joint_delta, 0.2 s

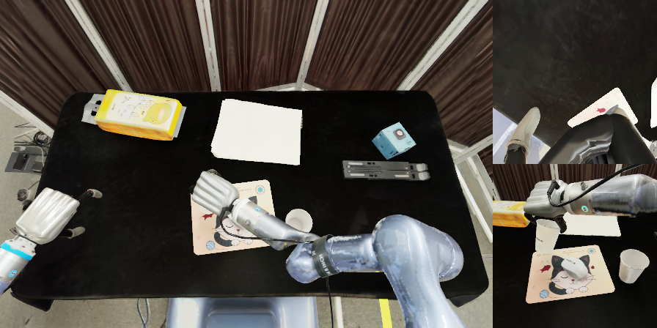R joints 83 -91 2 -87 -53 51 -57, 423 78 155, 21 14 -97, 26 94 20, 68, tips -20 83 130, -34 137 142, -31 77 86, -48 80 77, -59 83 58. L joints -37 -57 27 -88 84 89 0, 352 377 195, 13 -35 -93, 87 -42 27, 81, tips 11 81 130, 26 152 141, 27 84 83, 38 88 64, 54 84 56. Camera 223 -20 854, 37 2 -93, 2 -100 -1

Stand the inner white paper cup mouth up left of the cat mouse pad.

R525465495523494506464497t500500500i500500500 L500500500500500500500506i500500500
